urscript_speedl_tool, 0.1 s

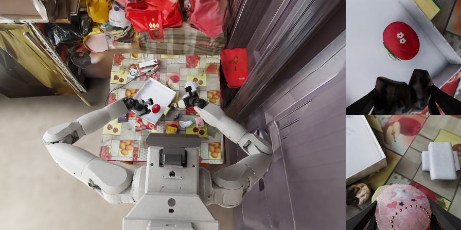R 111 1319 575, -31 76 57, 88 0 47, 62. L -187 1331 485, 40 91 13, 32 0 -95, 55. Camera 1416, 0 95 32, 100 0 0

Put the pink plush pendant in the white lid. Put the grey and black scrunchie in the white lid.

speedl(in_tool([0.060, -0.090, 0.051, 0.17, -0.01, -0.19]), a=5) # right
rq_move(112) # right
speedl(in_tool([-0.042, -0.105, 0.000, 0.00, 0.00, 0.00]), a=5) # left
rq_move(144) # left
